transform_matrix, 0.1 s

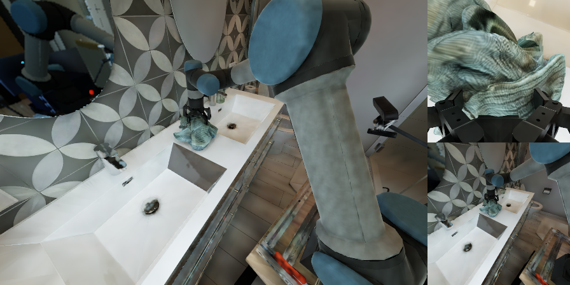R 734 -81 70, 0 0 -100, -88 -48 0, 85. Camera 200 367 527, 52 -56 -65, -73 -68 1
matrix: 0.483 -0.875 -0.004 0.734 -0.875 -0.483 0.000 -0.081 -0.002 0.003 -1.000 0.070; gripper: 0.085

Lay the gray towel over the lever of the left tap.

matrix: 0.492 -0.870 -0.004 0.735 -0.870 -0.492 0.000 -0.084 -0.002 0.004 -1.000 0.065
